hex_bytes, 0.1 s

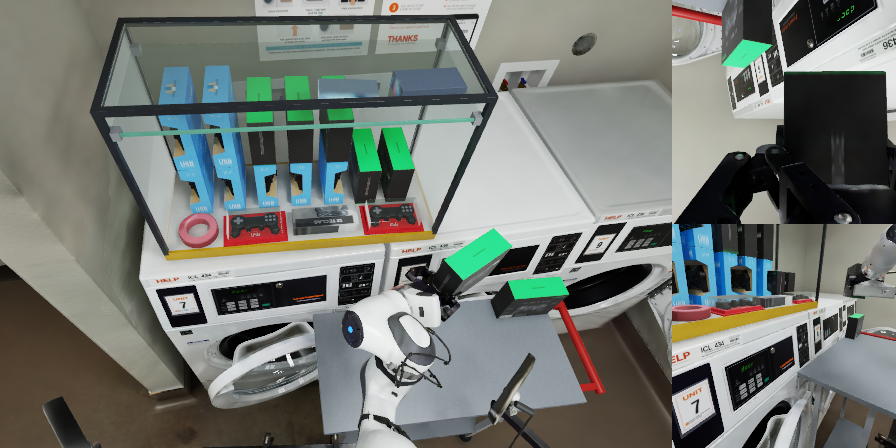R 335 898 474, 74 42 52, -57 -2 82, 60. Camera 1028, 5 81 58, 100 -7 0

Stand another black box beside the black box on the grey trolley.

8247A588A8697E883BC54
